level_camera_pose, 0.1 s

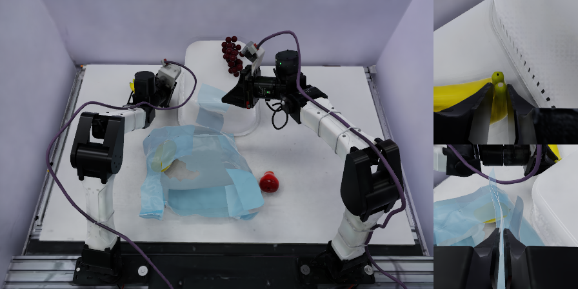R 22 716 579, -92 26 31, 39 40 83, 6. L -174 899 756, 34 41 84, 87 21 -45, 14. Camera 974, -1 86 51, 100 1 0
R505679395408526531539540583006 L457725439534541584587521455014

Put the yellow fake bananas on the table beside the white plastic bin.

R505679395408526531539540583000 L457726438537543583586518452000
